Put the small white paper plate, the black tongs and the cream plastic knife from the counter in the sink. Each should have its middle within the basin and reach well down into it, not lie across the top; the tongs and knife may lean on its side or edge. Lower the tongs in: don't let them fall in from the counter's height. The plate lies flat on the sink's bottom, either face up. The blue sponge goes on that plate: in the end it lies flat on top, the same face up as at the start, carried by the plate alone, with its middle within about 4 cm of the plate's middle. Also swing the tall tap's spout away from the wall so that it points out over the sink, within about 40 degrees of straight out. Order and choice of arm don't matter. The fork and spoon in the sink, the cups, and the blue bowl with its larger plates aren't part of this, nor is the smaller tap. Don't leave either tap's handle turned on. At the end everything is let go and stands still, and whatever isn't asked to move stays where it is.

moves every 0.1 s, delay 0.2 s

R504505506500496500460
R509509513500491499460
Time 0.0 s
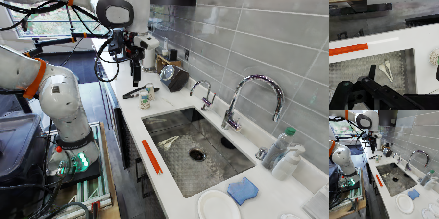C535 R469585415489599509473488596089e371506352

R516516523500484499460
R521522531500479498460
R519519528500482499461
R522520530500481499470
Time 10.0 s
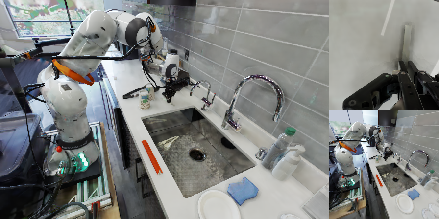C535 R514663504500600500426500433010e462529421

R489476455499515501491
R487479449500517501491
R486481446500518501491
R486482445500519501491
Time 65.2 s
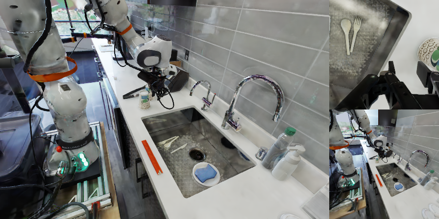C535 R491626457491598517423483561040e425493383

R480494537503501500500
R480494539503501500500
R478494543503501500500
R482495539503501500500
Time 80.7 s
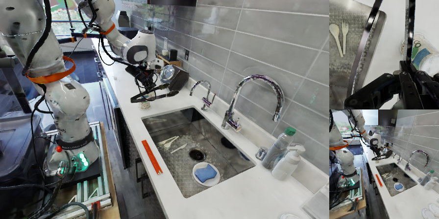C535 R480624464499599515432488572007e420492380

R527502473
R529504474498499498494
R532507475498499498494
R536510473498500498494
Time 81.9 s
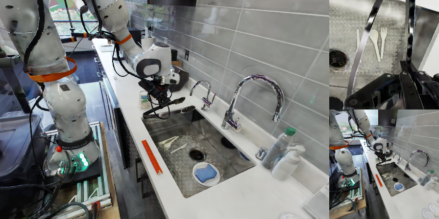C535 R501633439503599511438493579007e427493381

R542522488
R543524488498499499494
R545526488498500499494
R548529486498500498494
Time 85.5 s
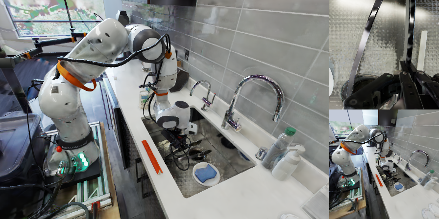C535 R533700420508600503444502583007e481537403

R507509508
R507509508
R506509506
R504507503
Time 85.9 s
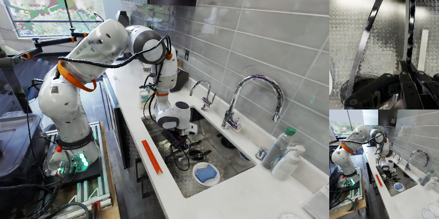C535 R534700421508600503444502583007e481538403

R502505501
hold
hold
R499498501
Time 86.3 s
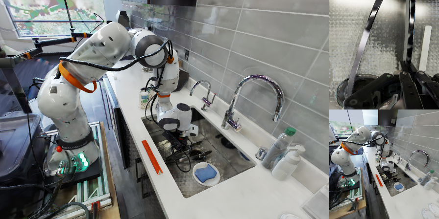C535 R535703422507600505444500583007e483541402

R499497500
R499497500
R499497500
R499497500
R499497500
R499497500
R499497500
R499498499
R498498499
R498499499
R497499499
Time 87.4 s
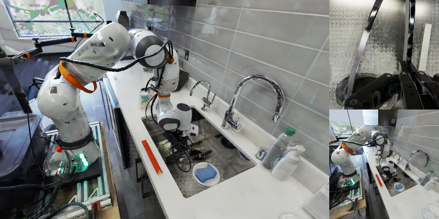C535 R536703423508600505444500583007e483541402

R497499498
R498499498
R499499498
hold
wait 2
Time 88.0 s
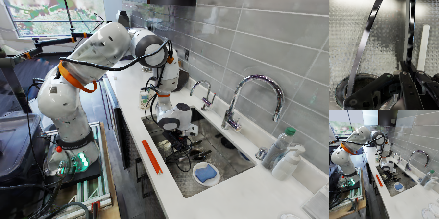C535 R535702423507600505443500582007e483540402

hold
hold
hold
hold
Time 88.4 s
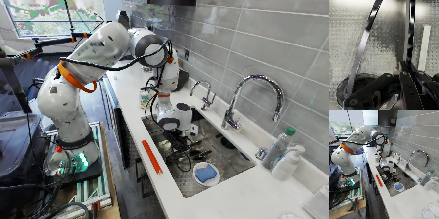C535 R535702422508600505443500583007e483540402

R500501500500501500520
R500501500500501500520
R500501500500501500519
R500501500500501500510
hold
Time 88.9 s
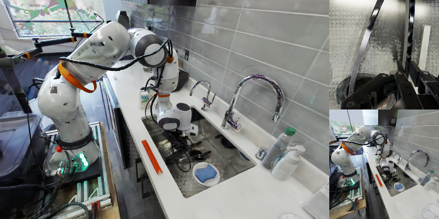C535 R535702422508600505443500582021e483540402

hold
hold
hold
hold
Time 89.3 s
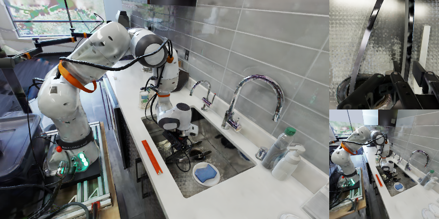C535 R535702422508600505444500583027e482540402

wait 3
R500486500
R500472500
R501455499500498500534
R501442498500497500534
R506431493498491499531
R510423489497485498522
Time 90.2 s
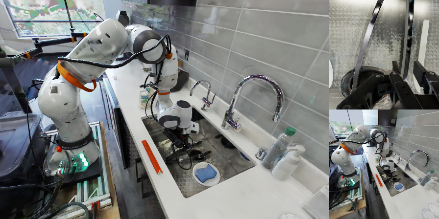C535 R537697422510599505444501583034e480536402

R515420485496479497513
R517419482496476496505
R518421480495475495500
R518422479495474495500
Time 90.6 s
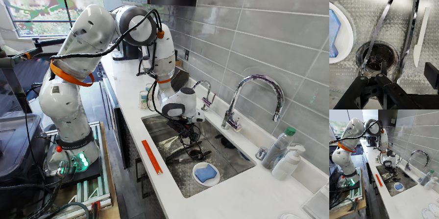C535 R543676421514599504435506576061e471522399

R519423480495473495500
R520424480495473495500
R521424478494473495500
R522424478494473494500
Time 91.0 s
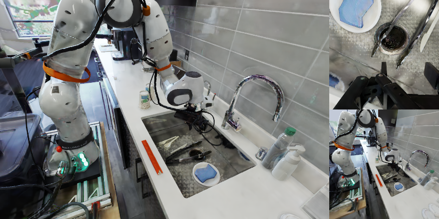C535 R551653417520598505420513559061e461509392

R523424479494473494500
R525424480494473494500
R527424481494473494500
R529424482494473493500
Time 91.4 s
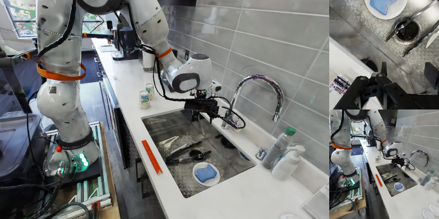C535 R559631412526596506410522538061e451501385

R530425482494473493500
R531425483494473494500
R531426484494473494500
R532426485495473494500
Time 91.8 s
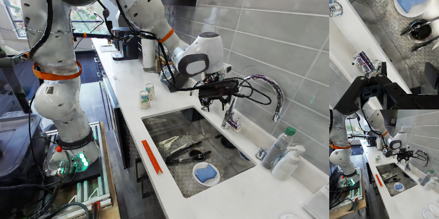C535 R567609407532594508406531514061e443497379

R534427486495474494500
R536427487495474494500
R545433492495476494500
R553438498496478495500
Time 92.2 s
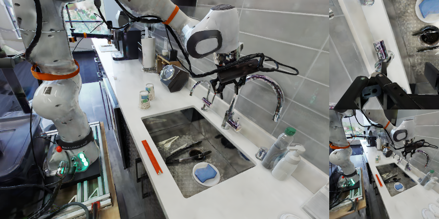C535 R575586403536592513408538490061e439495377

R557457505497483496500
R560475511497488498500
R560489513497492499500
R551497511498494500500
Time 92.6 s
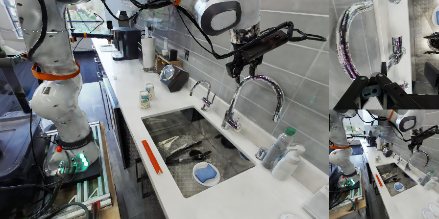C535 R586567403539590517414543473061e443496377

R547500509498495501500
R541499507498496501500
R537498506499497501500
R533498505499497500500
